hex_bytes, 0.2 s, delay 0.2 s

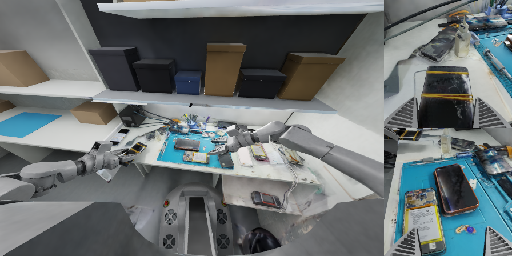R 120 534 424, -73 63 26, 34 0 94, 90. L -364 536 384, 28 63 72, 92 4 -40, 77. Base. Camera 590, 0 66 75, 100 1 0

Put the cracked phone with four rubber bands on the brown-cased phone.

8008008008008008003E489493A8917CB818830798800800800
